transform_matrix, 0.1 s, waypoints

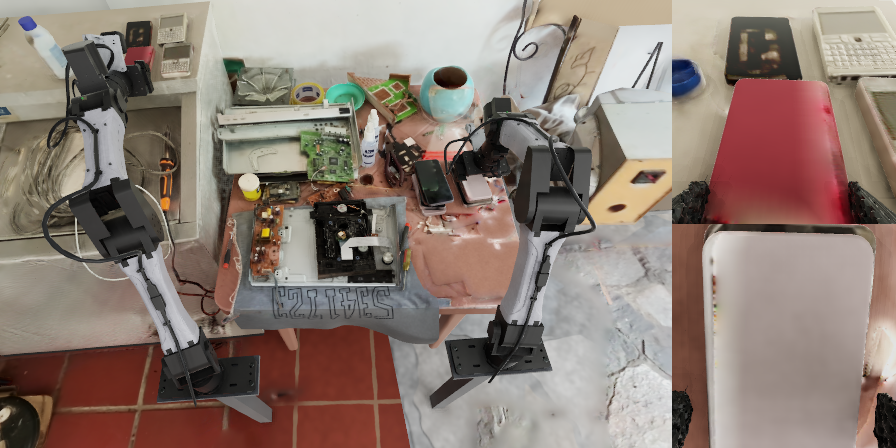R 458 -361 41, 24 2 -97, 7 -100 -1, 86. L 634 459 304, 94 1 -35, 1 -100 1, 64. Camera -189 33 895, 53 -2 -85, -7 -100 -2
right matrix: 0.968 0.072 0.240 0.458 0.068 -0.997 0.022 -0.361 0.241 -0.005 -0.970 0.041; gripper: 0.086
left matrix: 0.350 0.013 0.937 0.634 0.018 -1.000 0.007 0.459 0.937 0.015 -0.350 0.304; gripper: 0.064

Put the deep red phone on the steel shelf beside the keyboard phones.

right matrix: 0.968 0.067 0.243 0.459 0.064 -0.998 0.022 -0.362 0.244 -0.005 -0.970 0.042
left matrix: 0.344 0.015 0.939 0.635 0.014 -1.000 0.011 0.461 0.939 0.009 -0.344 0.304; gripper: 0.052
